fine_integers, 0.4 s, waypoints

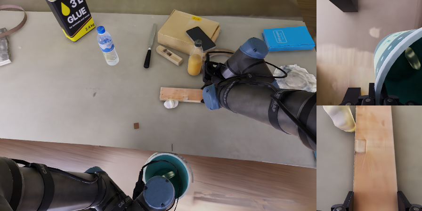R 560 -104 19, 1 40 -92, 100 -1 1, 60. L 132 33 -69, 0 0 -100, 100 -1 0, 9. Camera 86 7 759, 48 10 -87, 10 -99 -5
56039,-10444,1937,-20071,-19988,-4255,5988,13203,3250,-6946,22278,22100,40,918

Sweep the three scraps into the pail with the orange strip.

49059,-10360,2028,-20102,-20010,-4151,1985,13203,3250,-6946,22260,22114,60,3
